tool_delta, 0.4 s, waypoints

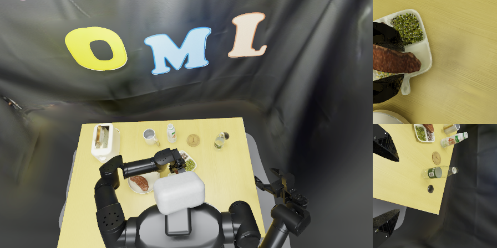R 396 1141 318, -35 56 75, 91 1 42, 92. L -68 1341 387, 0 100 0, -90 0 -43, 47. Camera 1389, -1 88 47, 100 1 0

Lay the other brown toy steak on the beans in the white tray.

L498499463500500500528
